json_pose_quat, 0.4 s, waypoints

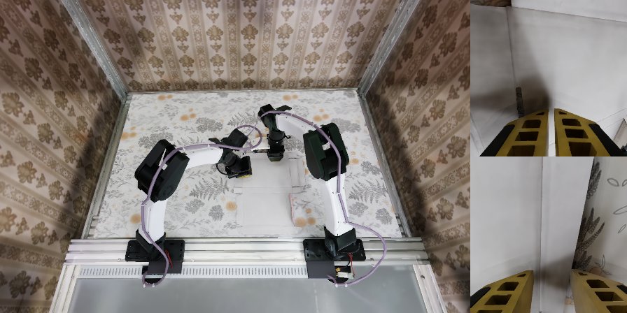R 380 -129 14, -4 -2 -100, 100 6 -4, 31. L 291 -19 14, 1 -47 -88, 5 -88 47, 0. Camera -169 0 946, 50 3 -86, 0 -100 -3
{"right": {"position": [0.380, -0.129, 0.014], "rotation": [0.009, -0.685, -0.728, 0.021], "gripper": 0.031}, "left": {"position": [0.291, -0.019, 0.014], "rotation": [0.240, 0.970, 0.028, -0.002], "gripper": 0.000}}

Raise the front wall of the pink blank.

{"right": {"position": [0.376, -0.127, 0.027], "rotation": [0.017, -0.682, -0.731, 0.017], "gripper": 0.030}, "left": {"position": [0.295, -0.015, 0.010], "rotation": [0.239, 0.970, 0.035, 0.009]}}
